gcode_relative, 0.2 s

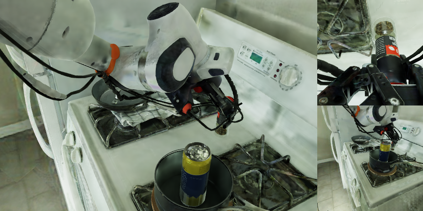R 750 6 133, 50 -20 -84, 36 93 0, 40. Camera 216 -362 594, 51 63 -58, 78 -63 0

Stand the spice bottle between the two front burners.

G91 G1 X-18.1 Y5.6 Z0.2 A0.0 B0.0 C0.0 S0.0
